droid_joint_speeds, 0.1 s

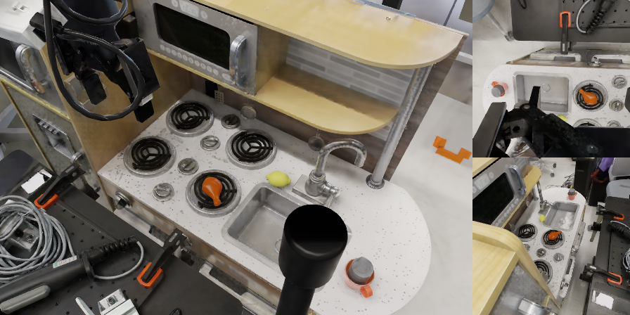R joints -5 -28 3 -150 -13 119 3, 367 -62 446, -6 -21 -98, -2 98 -21, 87. Camera 153 -405 812, 51 38 -77, 60 -80 0

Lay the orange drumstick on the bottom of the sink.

[0.04, 0.29, -0.04, -0.10, -0.06, 0.49, -0.17, 0.01]
